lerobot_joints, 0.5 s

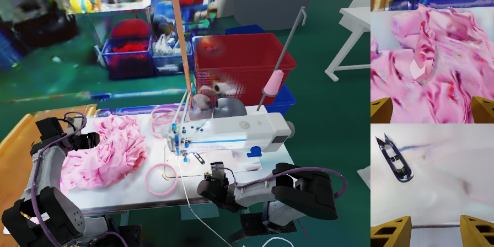R joints 66 89 22 7 49 54, 219 -125 119, 83 0 -56, -2 -100 -2, 41. L joints 26 81 65 -34 20 21, 367 426 287, 69 -4 -72, -5 -100 1, 68. Camera -91 11 907, 62 -3 -78, -8 -100 -3
{"right_j1.pos": 66.3, "right_j2.pos": 88.7, "right_j3.pos": 22.0, "right_j4.pos": 7.2, "right_j5.pos": 49.1, "right_j6.pos": 53.7, "right_grip.pos": 44, "left_j1.pos": 26.0, "left_j2.pos": 81.3, "left_j3.pos": 65.4, "left_j4.pos": -33.9, "left_j5.pos": 19.9, "left_j6.pos": 21.2, "left_grip.pos": 73}

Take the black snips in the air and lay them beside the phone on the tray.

{"right_j1.pos": 63.5, "right_j2.pos": 101.1, "right_j3.pos": 14.8, "right_j4.pos": 52.6, "right_j5.pos": 47.8, "right_j6.pos": 26.6, "right_grip.pos": 45, "left_j1.pos": 26.0, "left_j2.pos": 81.3, "left_j3.pos": 65.4, "left_j4.pos": -33.9, "left_j5.pos": 19.9, "left_j6.pos": 21.2, "left_grip.pos": 73}
